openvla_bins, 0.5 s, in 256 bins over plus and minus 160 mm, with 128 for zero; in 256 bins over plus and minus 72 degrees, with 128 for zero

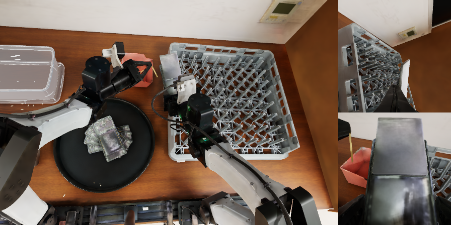R 22 -82 674, -30 -71 64, 95 -23 20, 73. L -69 -153 649, 71 -52 48, 49 -12 -86, 1. Camera 760, 15 -39 -91

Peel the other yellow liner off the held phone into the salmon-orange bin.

128 128 128 128 128 128 146 119 131 125 129 128 121 0
